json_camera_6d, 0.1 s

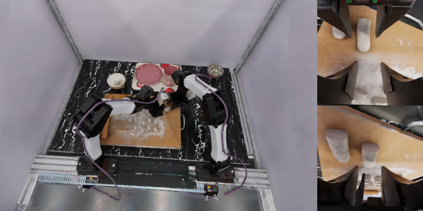R 74 2 1017, -15 56 82, 36 80 -48, 44. L 15 31 1001, 74 14 66, 33 78 -53, 44. Camera 934, 2 -51 -86
{"right": {"position": [0.074, 0.002, 1.017], "rotation": [0.922, -0.220, 0.318, 0.356, 0.802, -0.479], "gripper": 0.044}, "left": {"position": [0.015, 0.031, 1.001], "rotation": [0.586, -0.609, -0.534, 0.328, 0.781, -0.531], "gripper": 0.044}}

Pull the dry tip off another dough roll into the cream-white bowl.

{"right": {"position": [0.073, 0.001, 1.015], "rotation": [0.920, -0.219, 0.324, 0.358, 0.803, -0.476], "gripper": 0.044}, "left": {"position": [0.031, 0.011, 0.998], "rotation": [0.551, -0.591, -0.590, 0.357, 0.805, -0.474], "gripper": 0.044}}
